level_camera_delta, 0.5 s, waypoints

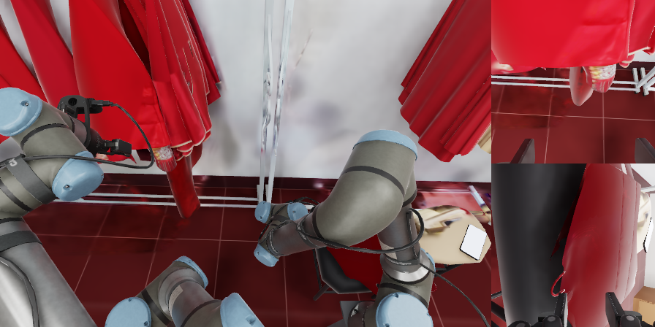R 290 1009 430, 80 60 0, 60 -80 1, 38. L -377 517 454, -2 87 49, 100 1 2, 88. Camera 1106, -2 78 62, 100 2 0

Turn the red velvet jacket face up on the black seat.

R497521499501500496499
